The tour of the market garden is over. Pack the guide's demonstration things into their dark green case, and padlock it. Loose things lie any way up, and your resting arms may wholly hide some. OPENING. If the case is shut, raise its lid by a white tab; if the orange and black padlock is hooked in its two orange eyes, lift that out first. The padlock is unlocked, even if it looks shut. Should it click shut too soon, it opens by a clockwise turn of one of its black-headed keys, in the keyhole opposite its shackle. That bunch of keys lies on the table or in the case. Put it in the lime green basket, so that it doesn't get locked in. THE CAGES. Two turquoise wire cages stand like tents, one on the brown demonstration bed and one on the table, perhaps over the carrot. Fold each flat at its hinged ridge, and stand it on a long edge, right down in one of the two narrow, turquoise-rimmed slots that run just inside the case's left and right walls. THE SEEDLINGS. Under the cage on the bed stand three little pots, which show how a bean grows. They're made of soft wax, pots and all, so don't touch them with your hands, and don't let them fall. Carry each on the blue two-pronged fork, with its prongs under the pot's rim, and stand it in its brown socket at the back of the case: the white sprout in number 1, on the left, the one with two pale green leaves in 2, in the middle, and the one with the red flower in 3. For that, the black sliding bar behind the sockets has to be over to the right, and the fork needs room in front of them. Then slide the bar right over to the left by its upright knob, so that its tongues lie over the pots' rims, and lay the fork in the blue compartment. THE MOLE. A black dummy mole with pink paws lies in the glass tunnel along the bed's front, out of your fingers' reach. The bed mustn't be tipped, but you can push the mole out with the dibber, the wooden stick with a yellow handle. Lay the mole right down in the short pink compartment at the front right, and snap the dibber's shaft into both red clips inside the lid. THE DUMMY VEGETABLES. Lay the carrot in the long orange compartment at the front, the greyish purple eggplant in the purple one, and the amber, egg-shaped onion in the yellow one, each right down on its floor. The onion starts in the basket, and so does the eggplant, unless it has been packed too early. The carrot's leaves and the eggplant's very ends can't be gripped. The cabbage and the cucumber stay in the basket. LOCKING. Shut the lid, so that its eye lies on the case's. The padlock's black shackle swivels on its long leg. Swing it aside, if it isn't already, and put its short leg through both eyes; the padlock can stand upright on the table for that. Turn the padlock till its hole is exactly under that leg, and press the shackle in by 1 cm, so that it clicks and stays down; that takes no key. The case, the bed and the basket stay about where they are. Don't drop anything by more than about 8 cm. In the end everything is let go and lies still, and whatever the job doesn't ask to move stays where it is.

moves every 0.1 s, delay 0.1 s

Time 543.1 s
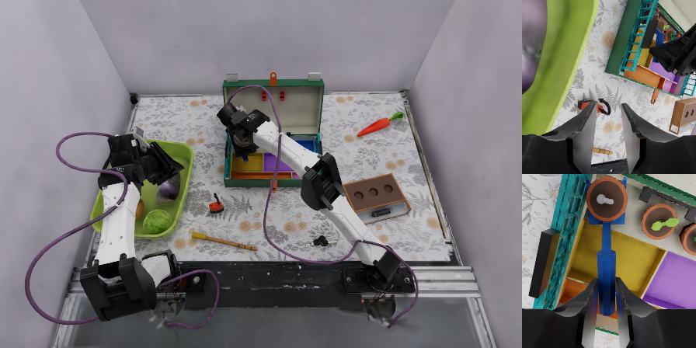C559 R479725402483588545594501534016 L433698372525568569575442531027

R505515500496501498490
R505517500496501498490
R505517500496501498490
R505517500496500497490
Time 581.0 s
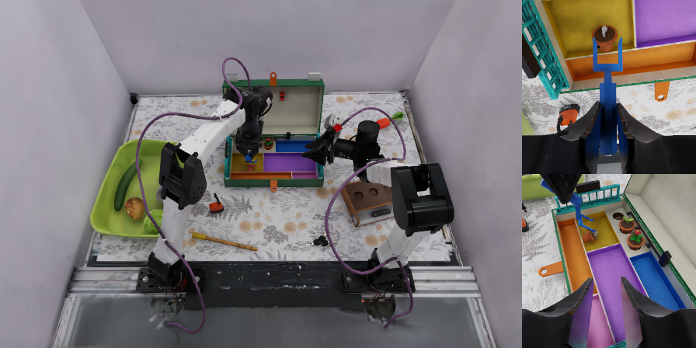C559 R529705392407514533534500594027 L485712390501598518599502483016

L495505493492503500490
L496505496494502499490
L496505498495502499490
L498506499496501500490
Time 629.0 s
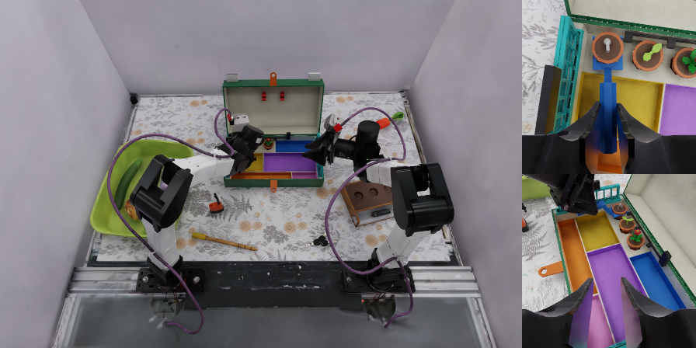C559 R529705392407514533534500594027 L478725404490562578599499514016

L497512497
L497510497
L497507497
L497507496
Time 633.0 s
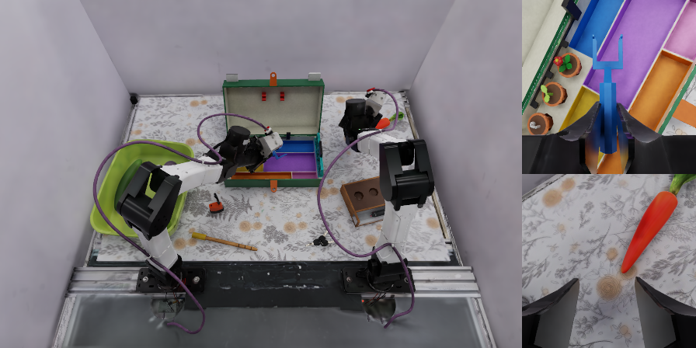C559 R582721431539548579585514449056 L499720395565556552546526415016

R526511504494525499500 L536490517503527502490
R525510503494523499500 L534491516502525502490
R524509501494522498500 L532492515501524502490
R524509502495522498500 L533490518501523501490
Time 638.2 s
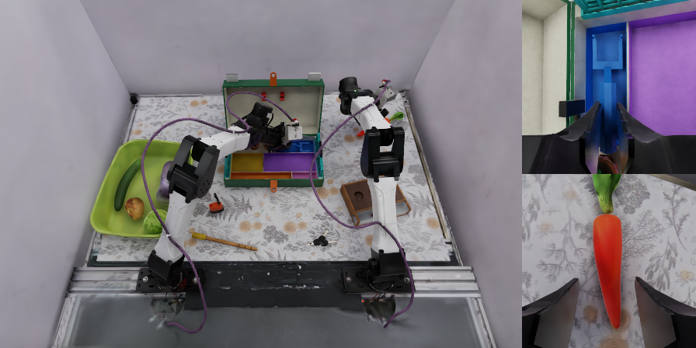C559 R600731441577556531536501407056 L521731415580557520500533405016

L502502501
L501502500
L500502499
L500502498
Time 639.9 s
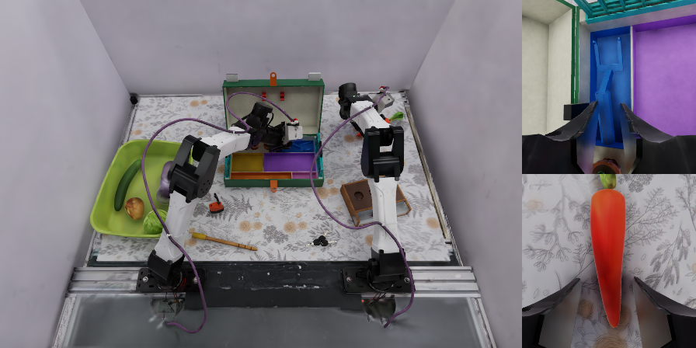C559 R598738440572562532540502408053 L522731416581556520500534406025

R513504503 L499483492499500500510
R508505501 L500475492500500500507
R504506498 L501467492502500499506
R501506497 L502461493503500498505
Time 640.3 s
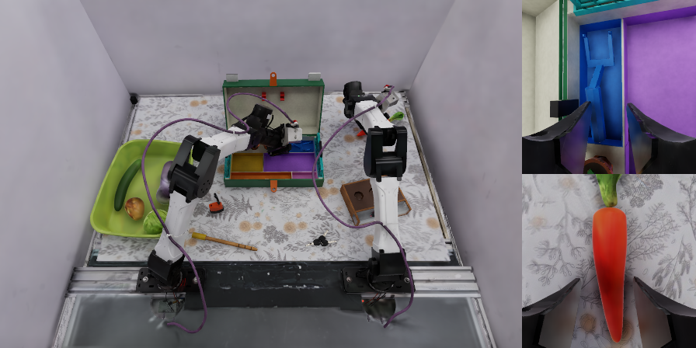C559 R602738442572561533539504408053 L521733414579558518499530405040

R501507497 L503456494504500498500
R501507496 L504456496505500497500
R501506496 L504460495504500498500
R501505497 L504463496504500498500
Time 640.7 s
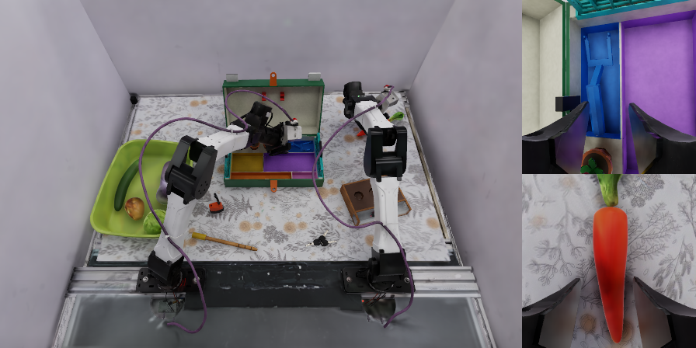C559 R602738441572561533539504408053 L520729413579559518499530405042

R501503499 L504463495504500498500
L504462496504500497500
L505462497505500497500
L505465498505500497500
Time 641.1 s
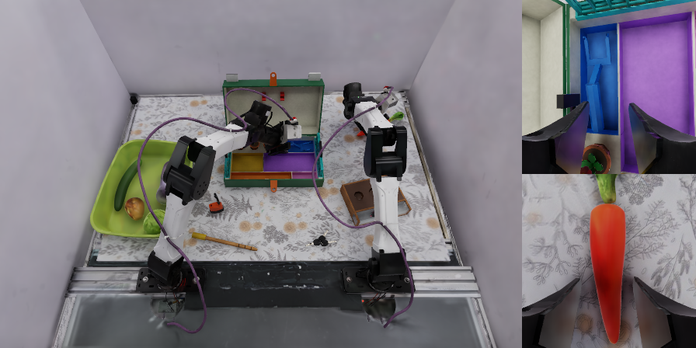C559 R602739441571562533540503408053 L519728412579559517499529404042

L506468498505500497500
L506470498504500498500
L506470498504500498500
L506470498504500498500
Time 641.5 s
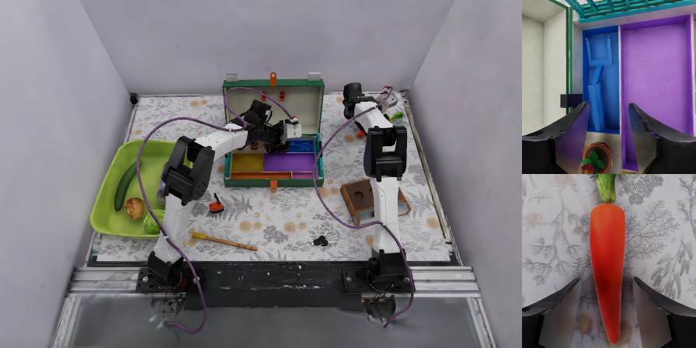C559 R602739441571562533540502408053 L519727412579559517499530405042

L506471500505500497500
L505476501504499497500
R500498501 L503486503503499498500
R500498501 L501497504
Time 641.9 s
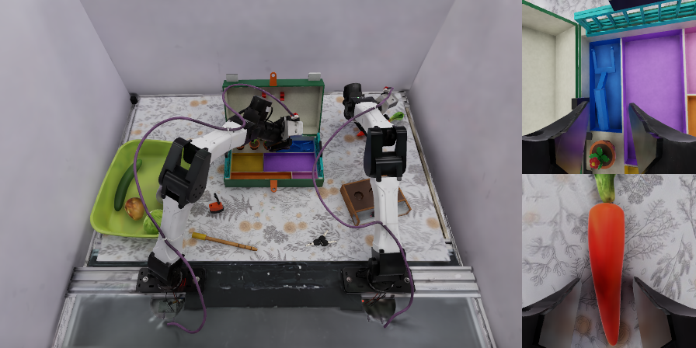C559 R602740441572562532540502408053 L521719411580556519499533406042

R500498501 L500504504
R500498500 L500504504
R500498501 L501504504
R500498501 L501504503
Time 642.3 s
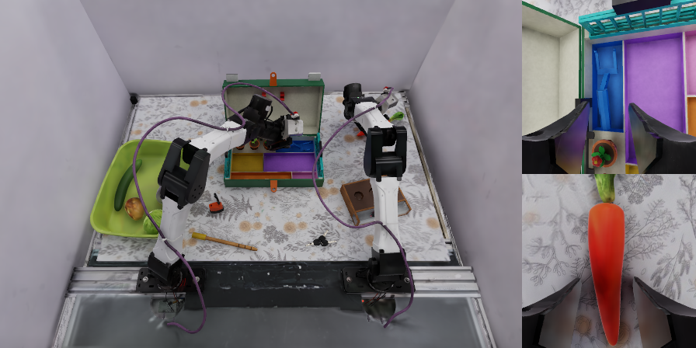C559 R602740441572562532540502408053 L521718411580556519499533406042

R500498501 L500504503
R500498500 L500506502
R500498500 L500506501
R500498501 L500507500
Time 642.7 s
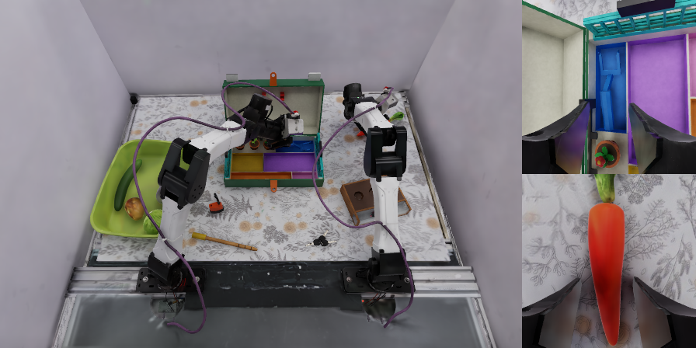C559 R602740441572562532540502408053 L521717412581555521500535406042

L499507500
L499508500
R500498500500500500460 L499507499
R500499500500500500460 L499505499
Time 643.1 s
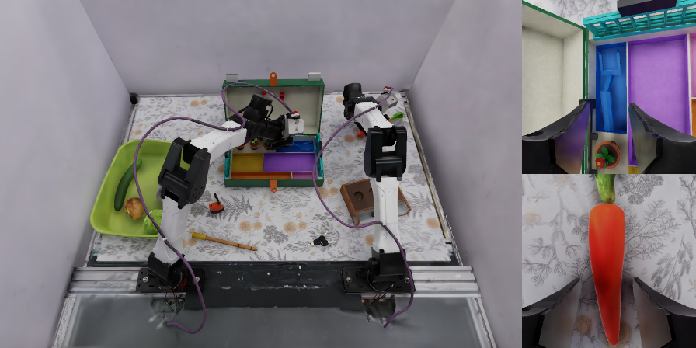C559 R602740441572562532540502408047 L521718412581555520500534406042

R500499500500500500460
R500499500500500500478
R500499500500500500479
R500499500500500500479
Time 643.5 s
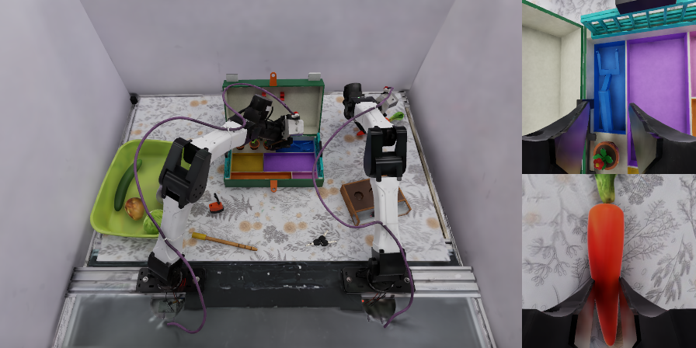C559 R602739441572562532540502408022 L521719412581556520500534406042

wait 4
R500500500500500500525
R500500500500500500525
R500500500500500500523
hold
hold
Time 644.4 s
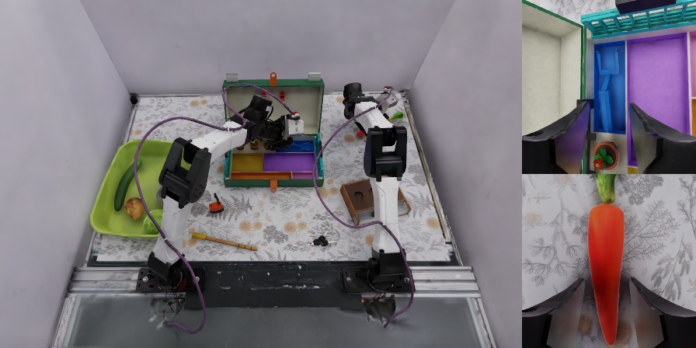C559 R602739441572562532540502408046 L521719412581556520500534406042

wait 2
R503500501
R506499503
R506499503
R506501503
R503505501
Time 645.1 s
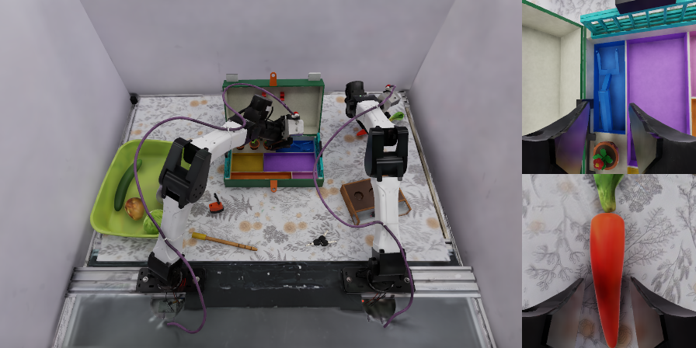C559 R604737442572561533539504408046 L521719412580556520500534406042

R501507500
R502508501499500500500
R503509501
R506510502
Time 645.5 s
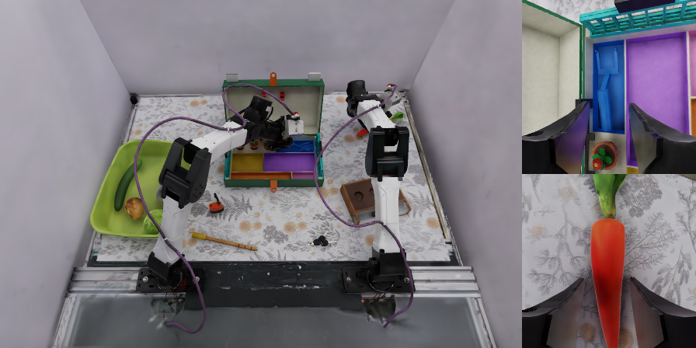C559 R605737442572561533539504408046 L521719411580556520500534406042

R507510503
R506509503
R503507503
R500505503
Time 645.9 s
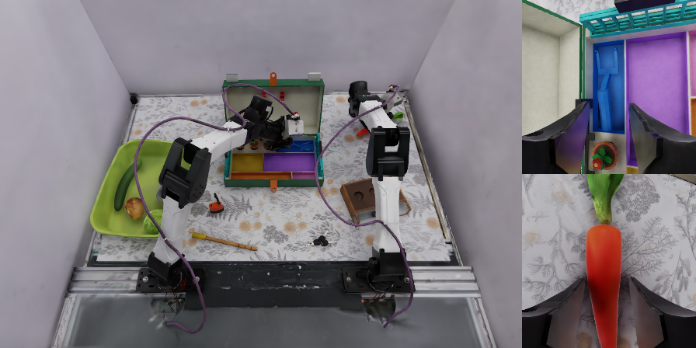C559 R607739442572562532538503407046 L521719411580556520500534406042

R498505504
R498505503
R498505503
R498505502
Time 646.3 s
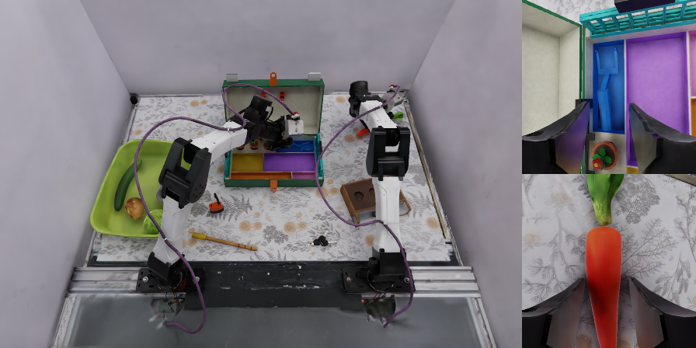C559 R607739443572562532538503408046 L521719411580556520500534406042

R498504502
R498502501
hold
hold
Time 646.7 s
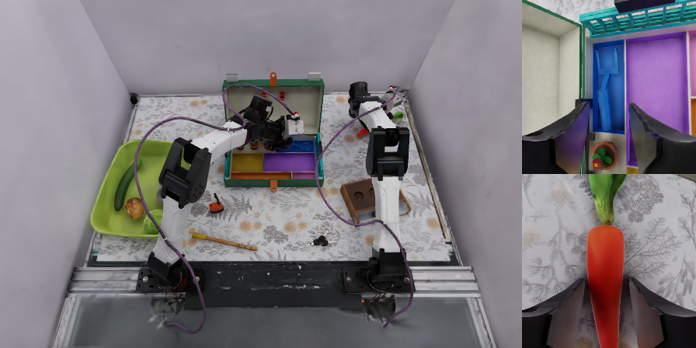C559 R607740443572562532538503408046 L521719411580556520500534406042

R499500500500500500460
R499500500500500500460
R499500500500500500466
R499500500500500500474
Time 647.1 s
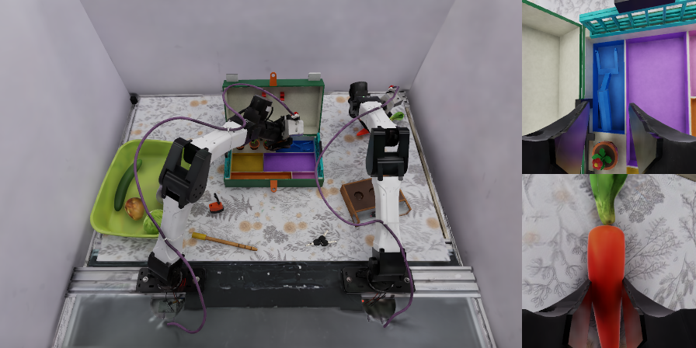C559 R607740443572562532538503408027 L521719411580556520500534406042

R499500500500500500475
R499500500500500500475
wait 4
R500489499 L501488503499494499460
R500477499 L502477505498488497460
R500466499 L502465508497480495470
